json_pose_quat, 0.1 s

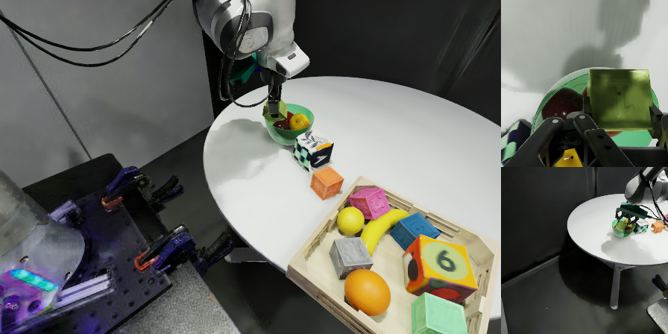R 637 71 106, 24 15 -96, 72 63 28, 52. Camera 149 -385 488, 47 56 -69, 76 -65 -1
{"arm": {"position": [0.637, 0.071, 0.106], "rotation": [0.082, 0.411, 0.900, 0.119], "gripper": 0.052}}

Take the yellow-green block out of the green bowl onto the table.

{"arm": {"position": [0.636, 0.071, 0.106], "rotation": [0.081, 0.411, 0.901, 0.115], "gripper": 0.010}}
